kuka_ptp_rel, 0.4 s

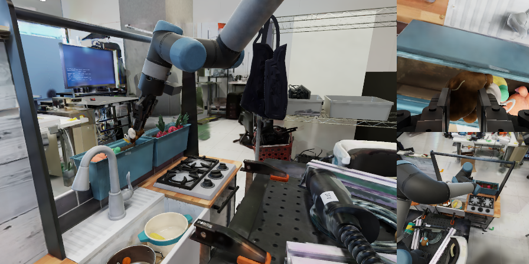R joints -208 -47 86 -144 -75 -222, 760 -180 348, 35 10 -93, -28 96 0, 20. Camera 274 355 502, 45 -86 -25, -89 -46 0

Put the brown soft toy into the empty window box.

PTP_REL {A1 -0.13, A2 2.91, A3 -2.00, A4 -2.59, A5 2.80, A6 2.01}
GRIP(0.0)
